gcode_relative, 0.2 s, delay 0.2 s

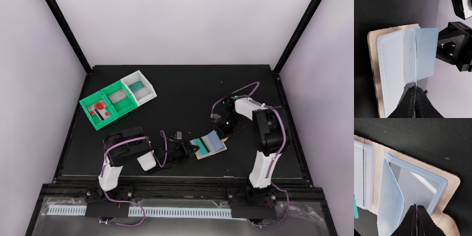R 270 -188 23, -23 32 -92, 57 -72 -39, 0. L 207 -76 42, 41 -86 -30, 13 -28 95, 0. Camera -171 -12 956, 51 3 -86, 2 -100 -2

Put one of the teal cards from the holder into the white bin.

T1 G91 G1 X-0.1 Y1.7 Z3.8 A1.3 B0.6 C-3.7 S0.0
T2 G91 G1 X12.4 Y10.0 Z14.0 A2.4 B0.9 C0.8 S0.0
